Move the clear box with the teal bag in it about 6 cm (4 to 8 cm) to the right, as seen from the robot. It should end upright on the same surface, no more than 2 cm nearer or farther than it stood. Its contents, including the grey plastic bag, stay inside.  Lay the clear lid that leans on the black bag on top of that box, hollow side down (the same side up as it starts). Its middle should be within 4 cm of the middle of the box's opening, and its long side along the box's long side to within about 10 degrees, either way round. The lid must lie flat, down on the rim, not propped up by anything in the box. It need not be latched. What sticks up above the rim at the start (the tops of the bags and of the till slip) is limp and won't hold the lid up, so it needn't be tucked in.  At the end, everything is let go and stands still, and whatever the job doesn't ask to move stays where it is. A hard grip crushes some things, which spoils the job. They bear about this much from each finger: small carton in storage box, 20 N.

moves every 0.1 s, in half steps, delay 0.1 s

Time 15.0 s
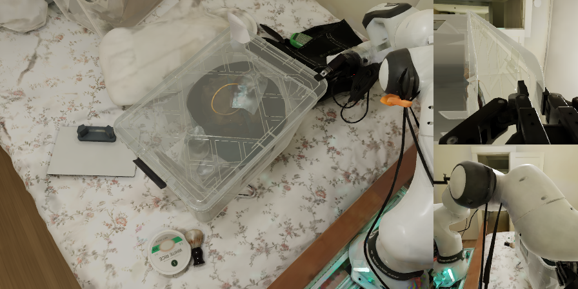C563 R569692400423474441523404513015e612632360

R503496499
R503498499
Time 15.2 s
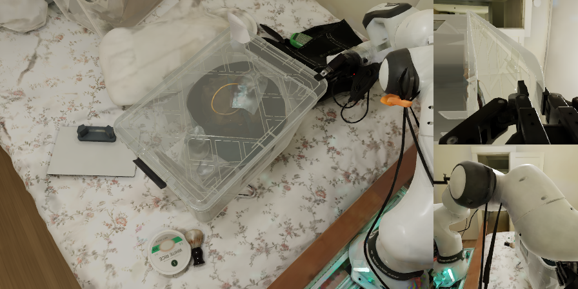C563 R569692400423474441523404514015e612632360

R502496497506502492514
R501496496513500485513
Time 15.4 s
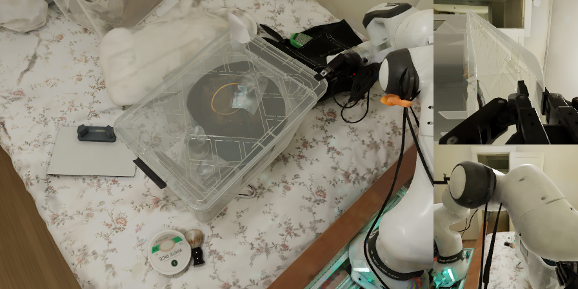C563 R569691400423474441523404514015e612632360

R500504493521500473517
R495516489529498464510
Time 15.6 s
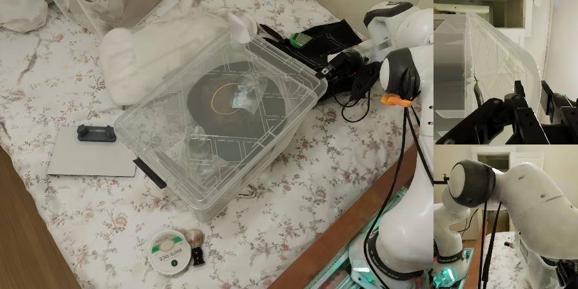C563 R570690401423475441522403512025e612631360

R488526485535498456508
R479532481537496455505
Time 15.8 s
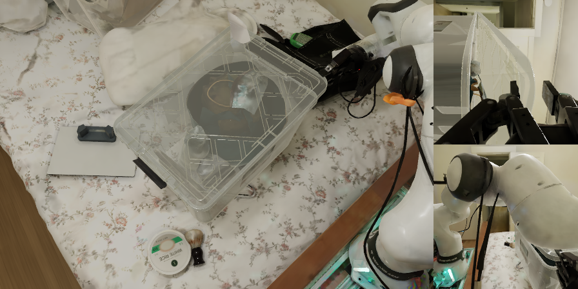C563 R571690401421484440514401508032e612628358

R474538478541496457508
R473542475541494457500
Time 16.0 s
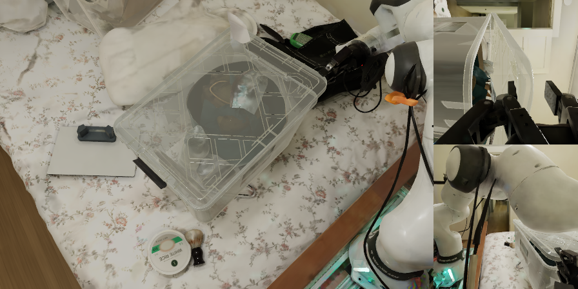C563 R571691401421496439504400502037e610623356

R476544474542494459508
R476544474542492459500
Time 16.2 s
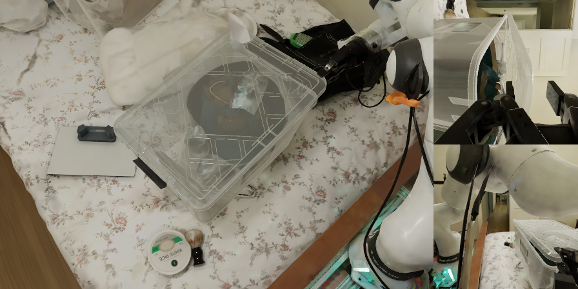C563 R571692401421508439495400494041e608618353

R480542477541492460509
R483538479541492460505
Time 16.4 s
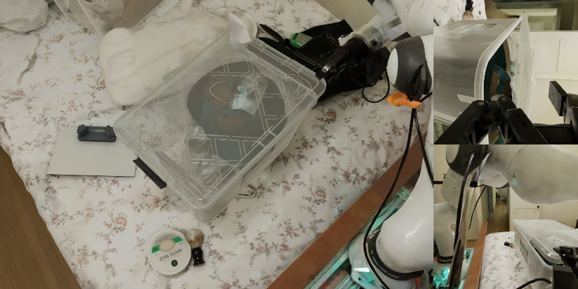C563 R570694400423520439485402487046e606613350

R490532486535492470505
R499528494526492479500
